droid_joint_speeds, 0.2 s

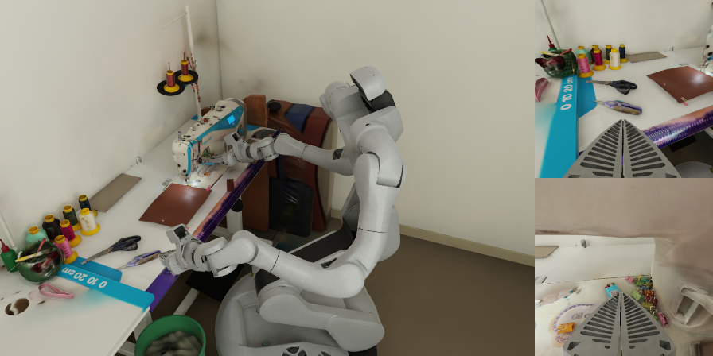R joints -97 1 29 -129 22 -40 -20, 296 -580 28, 69 -57 -44, -64 -77 0, 0. L joints 55 32 11 -108 -10 51 -48, 477 87 95, 52 -64 -56, -78 -63 0, 0. Base. Camera 307 1094 1057, -13 -81 -56, -99 16 0

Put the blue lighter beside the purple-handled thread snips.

[-0.07, 0.09, -0.13, -0.10, -0.06, 0.02, -0.08, 1.00, 0.00, 0.00, 0.00, 0.00, 0.00, 0.00, 0.00, 1.00, 0.000, 0.000, 0.00]
